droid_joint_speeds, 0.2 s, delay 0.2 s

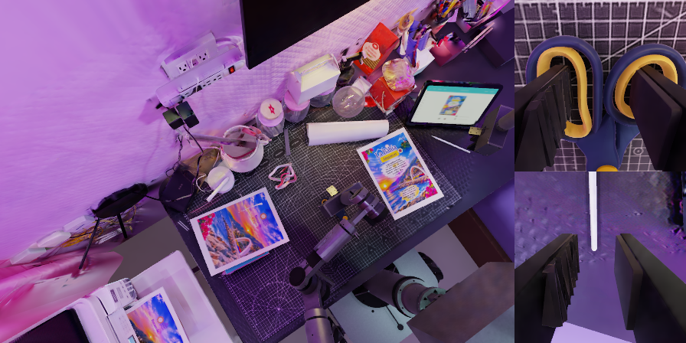R joints 113 -30 -98 -108 78 108 13, 248 -487 68, -14 -8 -99, 52 -86 0, 25. L joints 24 104 -44 -67 -39 101 -77, 360 54 19, 3 0 -100, -1 -100 0, 38. Camera 423 332 1151, 16 -10 -98, -56 -83 -1

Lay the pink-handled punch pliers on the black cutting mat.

[0.00, 0.00, 0.00, 0.00, 0.00, 0.00, 0.00, 0.66, -0.10, -0.01, -0.08, -0.13, -0.07, 0.20, -0.05, 0.48]
